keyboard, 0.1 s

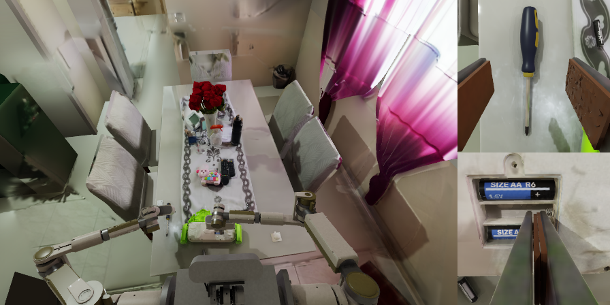R -42 1246 464, 1 100 0, 100 -1 0, 0. L -360 1173 548, -5 91 41, 99 0 13, 52. Camera 1302, 0 77 64, 100 0 0

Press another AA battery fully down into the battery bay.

R> a4 r4 w1 z40 L> x1
